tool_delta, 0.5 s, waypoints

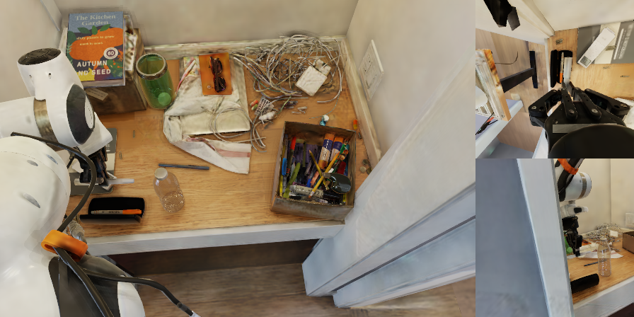R -326 783 346, 2 97 -23, -4 23 97, 13. Camera 943, 0 89 46, 100 0 0

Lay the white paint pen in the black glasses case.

R512514582500501505487
